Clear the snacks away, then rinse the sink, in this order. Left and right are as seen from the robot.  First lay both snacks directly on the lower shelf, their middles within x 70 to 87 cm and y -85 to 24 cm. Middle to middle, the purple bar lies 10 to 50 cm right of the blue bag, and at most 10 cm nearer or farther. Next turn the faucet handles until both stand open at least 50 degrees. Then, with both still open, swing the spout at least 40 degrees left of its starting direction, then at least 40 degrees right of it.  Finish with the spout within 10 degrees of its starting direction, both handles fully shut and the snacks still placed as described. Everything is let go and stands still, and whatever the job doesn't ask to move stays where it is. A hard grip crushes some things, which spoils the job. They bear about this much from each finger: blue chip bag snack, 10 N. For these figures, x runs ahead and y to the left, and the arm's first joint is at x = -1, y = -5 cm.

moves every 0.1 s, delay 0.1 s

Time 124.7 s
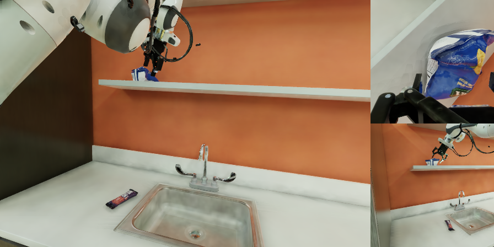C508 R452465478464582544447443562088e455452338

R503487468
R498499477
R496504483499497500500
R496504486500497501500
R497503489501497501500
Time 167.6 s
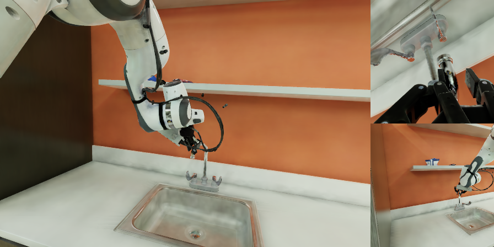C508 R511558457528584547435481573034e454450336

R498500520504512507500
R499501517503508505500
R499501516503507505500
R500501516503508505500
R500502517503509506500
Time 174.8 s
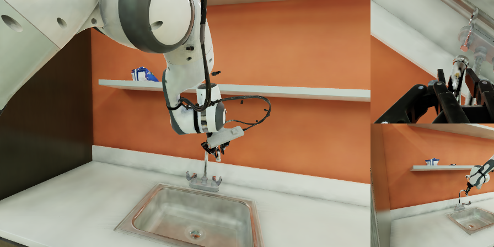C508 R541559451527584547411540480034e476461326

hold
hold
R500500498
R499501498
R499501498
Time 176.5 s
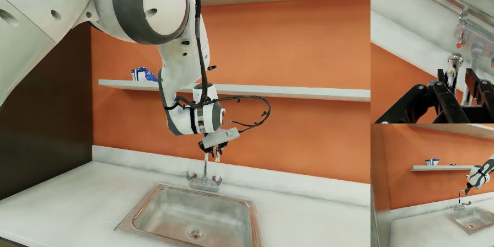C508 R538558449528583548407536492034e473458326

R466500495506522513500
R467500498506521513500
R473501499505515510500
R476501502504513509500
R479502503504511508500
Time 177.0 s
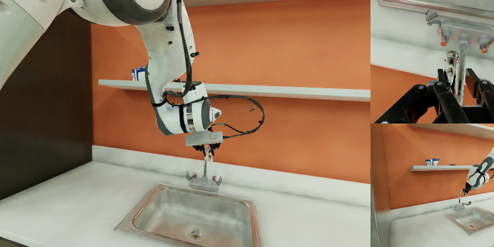C508 R529558447529583547405521521034e466452328

R481502504504510508500
R481503505503509507500
R484503505502506505500
R484503506502506505500
R483503506502506506500
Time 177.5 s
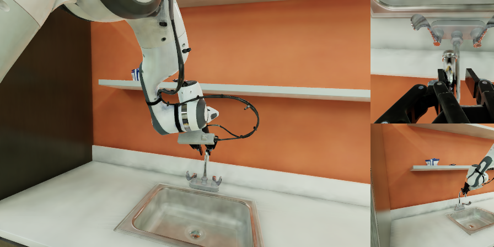C508 R525557448529583547407513534034e463451329

R482504507502507506500
R484504507502505505500
R486504506501502503500
R488504506
R490504505
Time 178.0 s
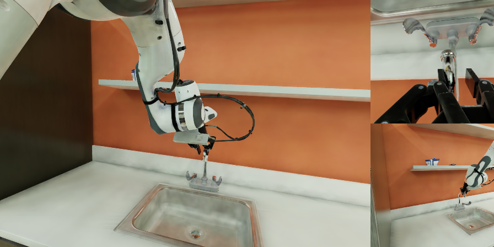C508 R523557448529583547409509541034e461450330

R490504505
R490504505
R491504505
R493504505
R496503503
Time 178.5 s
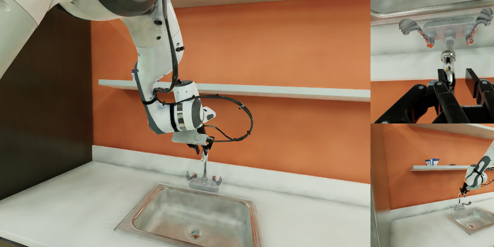C508 R521558449528584547409508541034e461450330

R498502502
R500502502
R501502501
R502502501
R502502501
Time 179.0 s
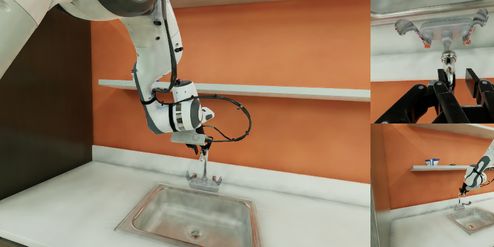C508 R520558449528584547409508540034e460450330

R502502501
R502502501
R502501501
R503501501
R503500501
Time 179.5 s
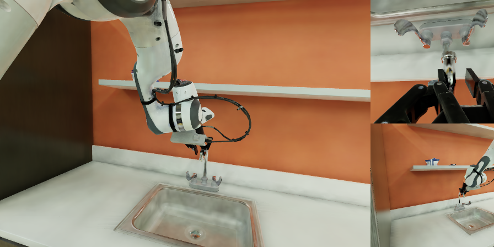C508 R520558449527584547408508539034e461450330

R503500501
R503499501
R503498500
R503498500
R503498499
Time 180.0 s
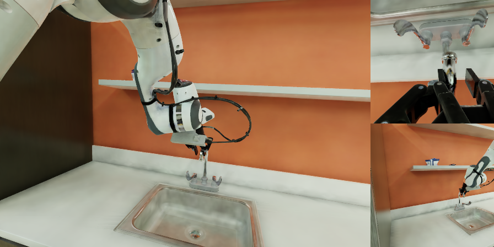C508 R520559450527584547408507539034e461450330

R502499499
R498499493498500501512
R495499486497501502512
R490499472495501504509
R485497459493501505500
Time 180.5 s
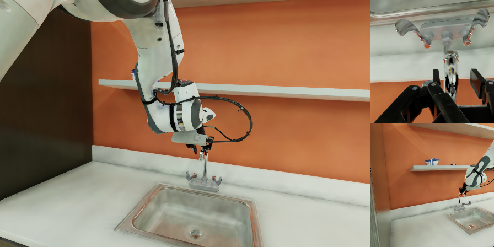C508 R521559449526585547408506540046e461449329

R483496456493501504500
R485497454492501503460
R486500455492501502460
R498511462494500502460
R509522469495499501467
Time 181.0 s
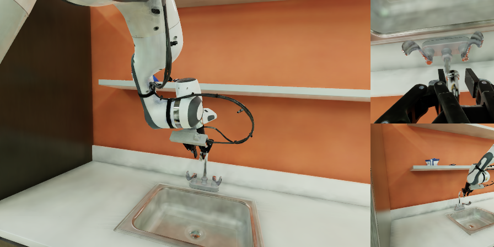C508 R519560438522589541408504540023e462447324

R512523477497498500477
R517529484498498500486
R521533490499497500500
R524532494500497499500
R528535503502497499500
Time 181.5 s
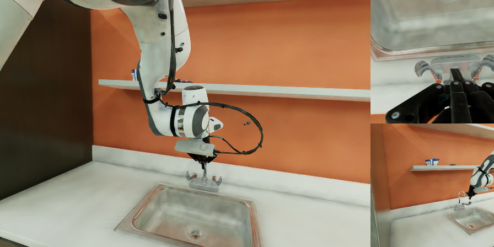C508 R524570430519591537407505537000e467450323

R530537510502497498500
R528536515502497498500
R530535522502498497500
R531533527503498497500
R529528528502499497500
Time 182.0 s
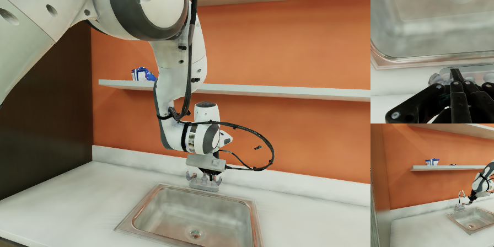C508 R534582433518590539407503535000e475461327

R535520526502499497500
R542514522501499496500
R536508515500499497500
R537505515
R536503515
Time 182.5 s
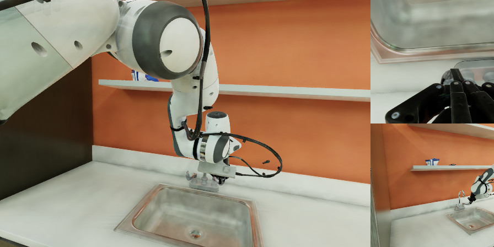C508 R546587440519589541406504535000e482472331

R533502515
R529503516
R524504516
R519504516
R515504515
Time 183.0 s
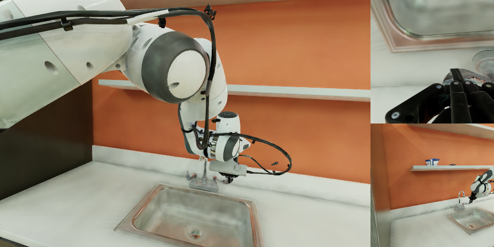C508 R556587445520589541406505535000e485480332

R512504513
R508504510
R505503511
R503503511
R502502511
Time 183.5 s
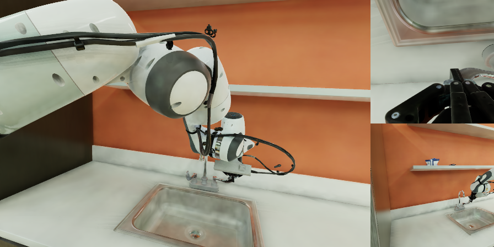C508 R560587448520589542406505535000e486484334

R501502511
R501502511
R500503510
R499503508
R498503506
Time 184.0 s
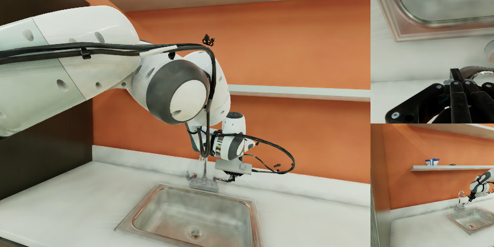C508 R561587450520589542406505535000e486487335

R497503504
R497503503
R497502503
R498501502
hold
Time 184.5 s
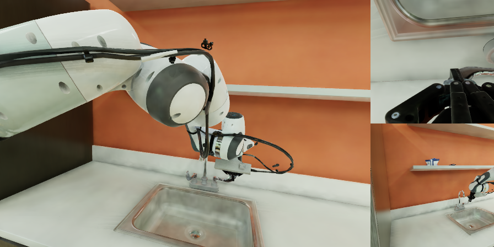C508 R560588451519589541406504534000e485488336

hold
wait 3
R496499495
R491498489
R481498478
R471497468
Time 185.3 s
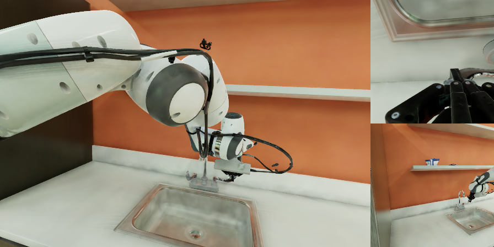C508 R559588451520589541406505534000e485486336

R465496459
R458493455498503502500
R452492454498504503500
R448491455498504503500
R443491461497505504500
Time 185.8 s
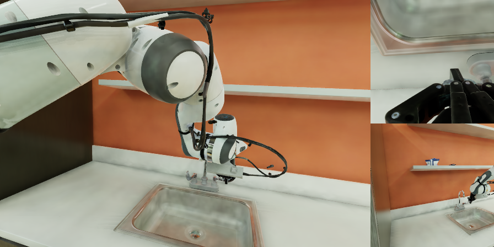C508 R548589444519589542406503535000e482477333

R441492465497506505500
R439492469497506505500
R453492475498505504500
R453493482499506504500
R453493488499507504500
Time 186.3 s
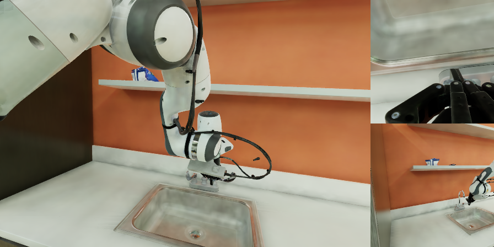C508 R532588439515591539408499539000e476466332

R452495492500507504500
R452495503501508503500
R455495511502508503500
R459495514502508502500
R460496517502507502500
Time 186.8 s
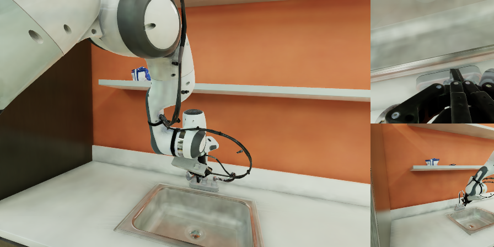C508 R516588445514591539411494546000e469463337

R461496518502506501500
R469496512502504501500
R470496514501503501500
R469495517
R476496513
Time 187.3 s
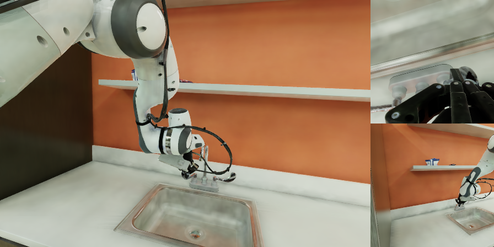C508 R505588453515591539413493549000e462463344

R476497516
R480499517
R482501517
R486503512
R489505511
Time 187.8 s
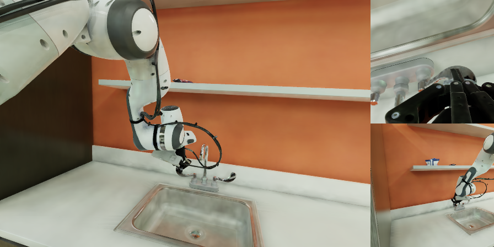C508 R497586461515590541413493549000e458463347

R492506509
R493506508
R494506508
R494505505
R496505505
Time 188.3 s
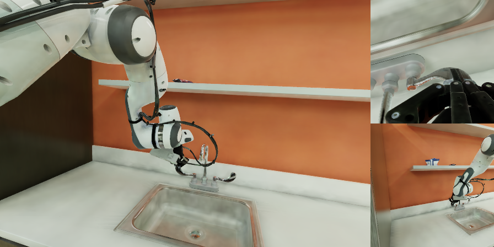C508 R495586465515590541413493549000e457465350

R497505504
R498505504
R499505504
R498505502
R498505502
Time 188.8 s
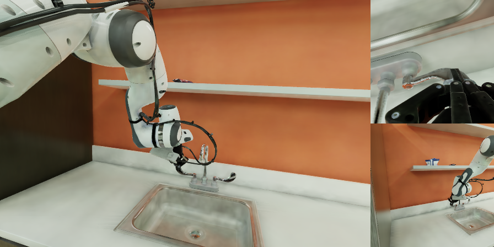C508 R495586467515590540413493549000e456466350

R498504502
R498504502
R498504502
R498504502
R498504502
R498503502
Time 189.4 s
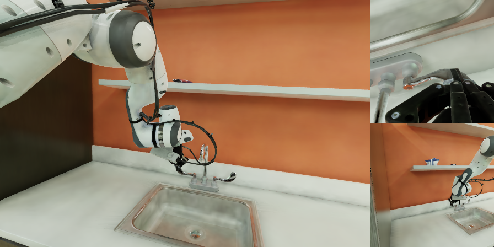C508 R495587467515591539414493550000e457467351

R498502503
R498502503
R498501503
R498500503
R498500503
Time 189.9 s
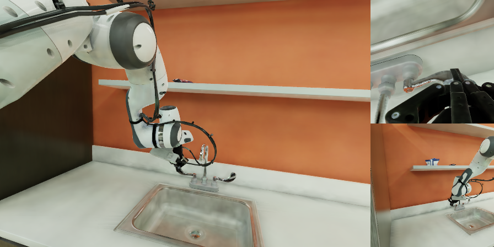C508 R495587467515591539414493551000e457467351

R498499503
R498499503
R498499503
R498499503
R498499503
R497498497
R495496490
R492485479501500499540
R488474467502500498540
R484454461503500495540
R483438456502500493540
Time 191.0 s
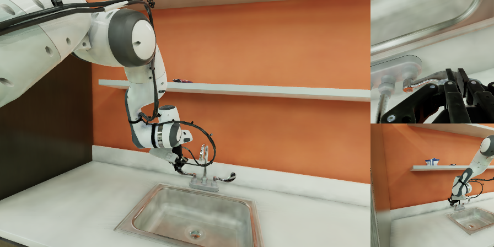C508 R494584466516590541414492551021e454463349

R483429453501501492540
R487445456500501494540
R488447455500501494540
R490457456499501495539
R491460458499501495530
